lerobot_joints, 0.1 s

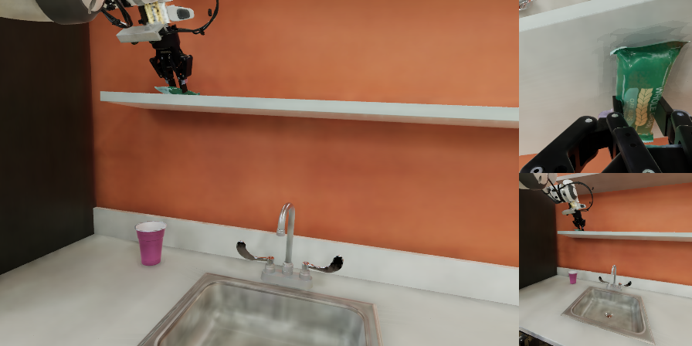R joints 1 23 15 -60 -17 104 26, 742 111 536, 41 -8 -91, 22 98 1, 34. Camera -87 -350 458, 96 24 -17, 25 -97 5
{"j1.pos": 1.3, "j2.pos": 23.1, "j3.pos": 15.1, "j4.pos": -59.9, "j5.pos": -16.9, "j6.pos": 104.3, "j7.pos": 25.6, "grip.pos": 39}

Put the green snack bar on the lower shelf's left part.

{"j1.pos": 1.7, "j2.pos": 26.2, "j3.pos": 15.1, "j4.pos": -53.8, "j5.pos": -17.2, "j6.pos": 101.2, "j7.pos": 22.5, "grip.pos": 0}
